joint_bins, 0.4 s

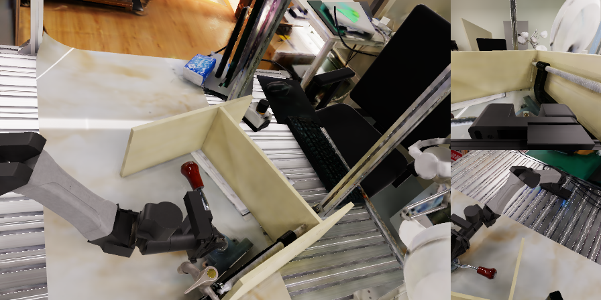R joints -18 158 117 38 -19 -1, 701 -172 43, 100 1 -7, 1 -100 -1, 11. Camera 325 -509 765, 45 57 -68, 89 -30 34

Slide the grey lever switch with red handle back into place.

129 125 125 128 129 128 116
